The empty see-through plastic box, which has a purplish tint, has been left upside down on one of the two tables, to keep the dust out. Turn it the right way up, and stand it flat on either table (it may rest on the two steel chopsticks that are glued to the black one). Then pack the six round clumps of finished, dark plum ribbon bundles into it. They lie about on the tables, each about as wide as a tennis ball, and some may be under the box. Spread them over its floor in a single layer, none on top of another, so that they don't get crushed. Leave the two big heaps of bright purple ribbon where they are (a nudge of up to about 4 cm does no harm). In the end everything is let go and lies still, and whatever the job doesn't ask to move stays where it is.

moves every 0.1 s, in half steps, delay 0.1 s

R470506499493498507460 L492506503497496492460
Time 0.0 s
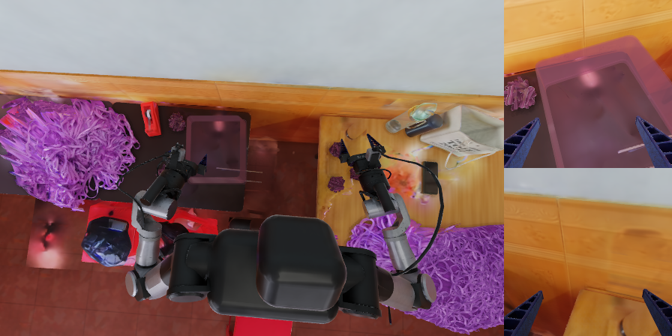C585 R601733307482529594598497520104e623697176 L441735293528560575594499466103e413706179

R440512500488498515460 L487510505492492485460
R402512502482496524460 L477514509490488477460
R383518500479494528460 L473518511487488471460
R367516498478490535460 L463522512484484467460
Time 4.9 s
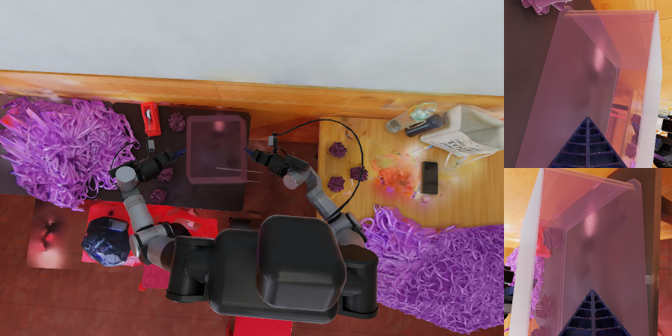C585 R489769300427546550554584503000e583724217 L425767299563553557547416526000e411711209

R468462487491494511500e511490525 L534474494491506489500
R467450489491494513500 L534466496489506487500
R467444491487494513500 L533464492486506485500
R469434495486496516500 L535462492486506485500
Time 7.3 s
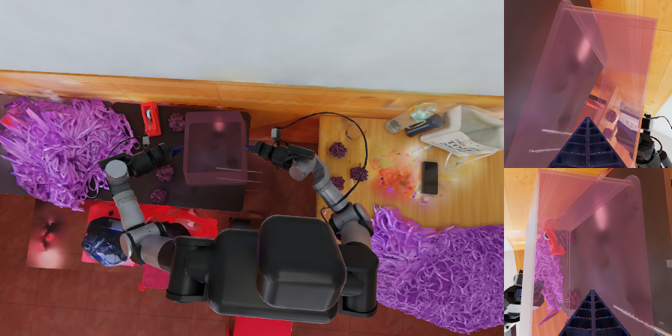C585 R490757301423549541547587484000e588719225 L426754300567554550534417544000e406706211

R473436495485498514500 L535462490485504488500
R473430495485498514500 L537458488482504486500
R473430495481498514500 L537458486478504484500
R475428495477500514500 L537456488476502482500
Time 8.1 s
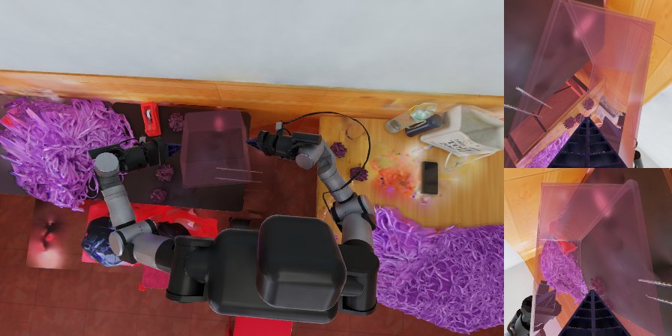C585 R492743304423556530539579452000e588714235 L428740298571558539514433573000e401699214

R478450486469506509500 L537472486468496483500
R478452486469504509500 L537472486468496481500
R478456482469504507500 L535474486470496481500
R478456482467506508500 L531476487470494483500
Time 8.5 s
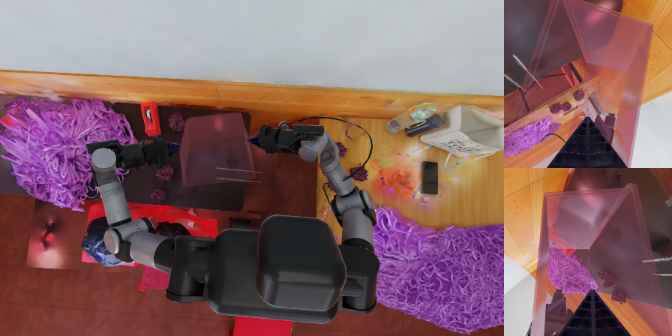C585 R494738304425563522532563429000e587710240 L431735296574560531500455589000e399695216

R478462478467506508500 L529478489470492483500e491480509
R480464478469506507500 L529482489470492483500e491478507
R477468474466506506500 L525490489468490485500
R477468476466506506500 L525490489468490485500
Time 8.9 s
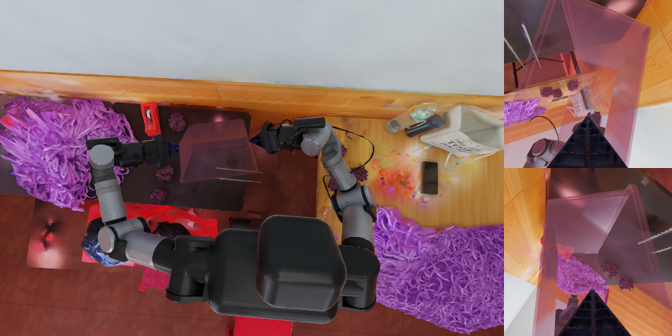C585 R495736302427567514526546415000e587707244 L432733295576559525488474596000e397692217

R475472476468506505500 L525488491470490485500
R475474474469508507500 L523490490468490485500
R473476475469508507500 L523492490468488485500
R473476475469506507500 L523494491468488487500
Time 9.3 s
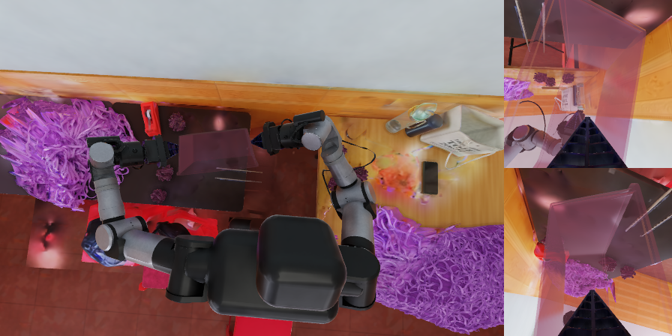C585 R497735300429571504518523404000e585704247 L433733294578559520475499597000e397689218

R471476475467506508500 L523496490468488487500e495486507
R471478475467508508500 L523496490468490487500e495484507
R471480473467508508500 L521500488469490489500
R473480475469508507500e493492509 L521500490469488489500
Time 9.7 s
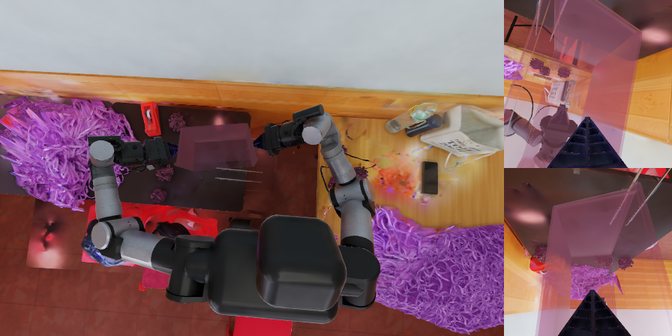C585 R498736296430571493509499400000e584703249 L433733292579559516464524590000e396687219

R473480475469510507500e495494507 L521498492469488489500
R475484476469510507500 L523498490469488489500
R475486476469510509500 L521498490469488489500
R473488477469510509500 L521502488469488491500
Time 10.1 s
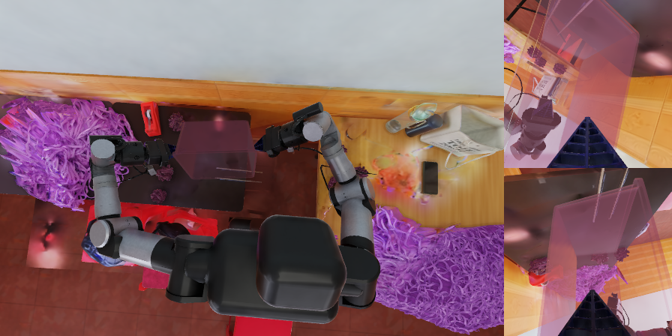C585 R498737293430569483499475403000e583702249 L434735291579560512454546576000e395685220

R473490477467512510500 L521504488467488493500
R474492479467512508500 L521504488467490493500
R474492479469512507500 L523504488469490493500
R474492479469514509500 L523504486467488495500
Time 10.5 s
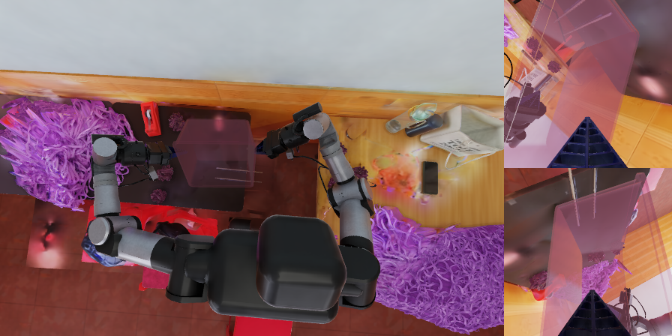C585 R498740289428564474490453412000e582703249 L433737290579561508446563556000e395684222

R474496479467514510500 L521508486467488495500
R476498480467514508500e496504496 L523508486469490495500
R474498481467514508500e498504496 L522510484468490497500e499490512
R476504484468516505500 L524510483468490497500e499490514
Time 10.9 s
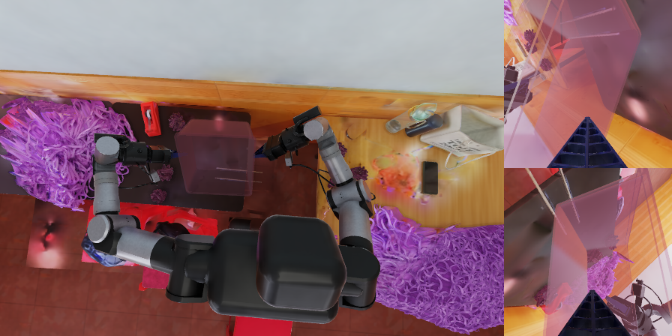C585 R497743285425557468481434428000e582705247 L433741288577564503439572532000e395682223

R476506486466518506500 L524514481468490499500
R474506485466516506500 L520516482468488499500
R474508485466516506500 L520520482468490501500
R474510483466516506500 L522522484468490501500
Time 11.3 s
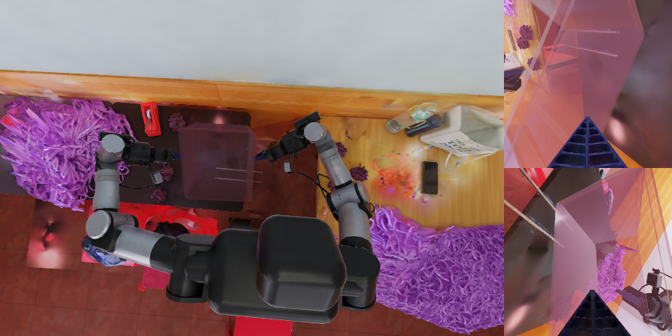C585 R497748282421550464471419449000e582707245 L433746285574567496434574506000e395681225

R474518481466518504500 L524526479468490501500
R474524479468518501500 L524532477468490503500
R471528477468518501500 L526538477468488503500
R471530477468518501500 L528542477470488503500
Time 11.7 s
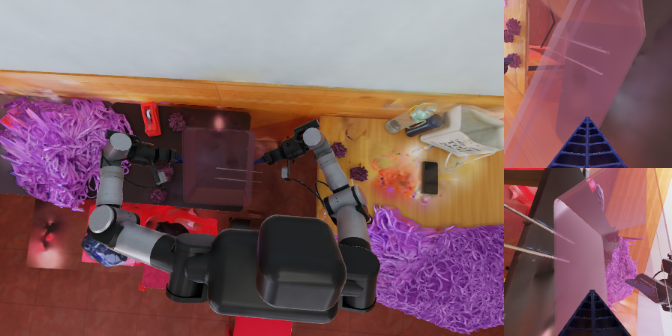C585 R496757277418544463462410477000e581711241 L432754281569571487428566478000e397682228

R474532481470518501500e495512487 L530546479472490505500
R474528485472518501500e495508490 L531542485474492503500
R477514492482510502500 L535520492486496498500
R477506494486508503500 L534516496488496497500
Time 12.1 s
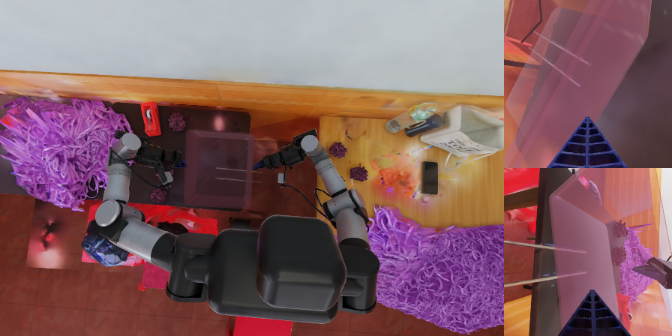C585 R496766274416541465457410498000e581713238 L431763278565573481426556462000e399685231

R472504497486510501500 L532520497488496499500
R474504497488510501500 L534520496488496499500
R472500499490508503500 L534514498490498497500
R472498499492506505500 L536508500491500495500
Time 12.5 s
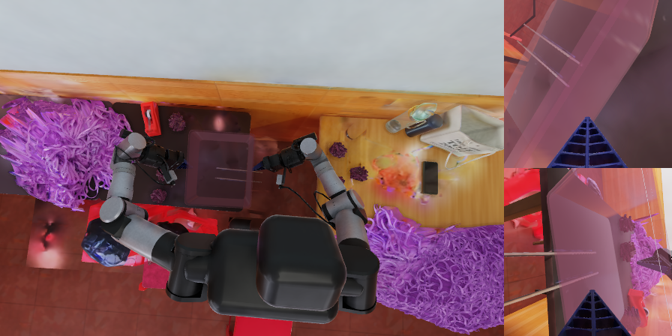C585 R496771273415541467454412509000e580714238 L431768277562575478426548453000e400686233

R472496499492506505500 L536506500493500495500
R474492499494504505500 L536504500495500494500
R474488499496502504500e499496506 L538500502497500492500
R474490499496502504500e499496506 L538500502497502492500
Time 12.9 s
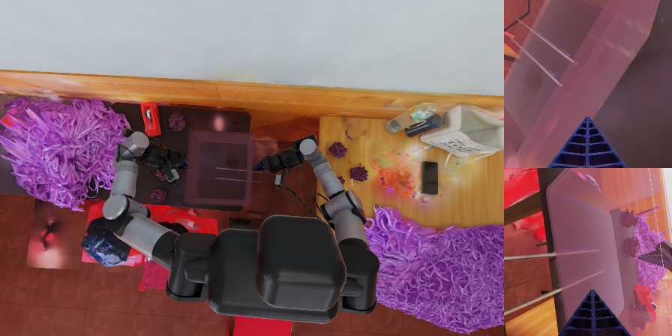C585 R495773274414540468453413515000e579715237 L431771277560576476425543449000e401688234

R478492498496502504500 L541500504497502492500
R476494499494504505500 L540502502497500492500
R466496502494506505500e486500503 L552504500495500492500e511514509
R472492501 L546502499497502492500
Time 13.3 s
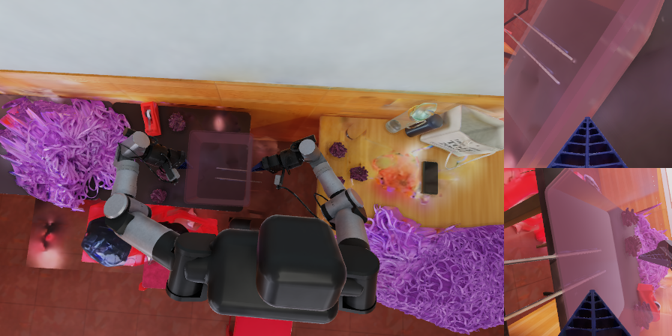C585 R495774273414540469453414519000e579714238 L431772277559577476426540447000e402688235

R466484500e490500503 L552496498499506488500e509510505
R462484502 L550496499499506490500
R460478502501500508500e492498503 L554494498501506486500e506510503
R466478502501500508500e496496504 L550494497501504488500
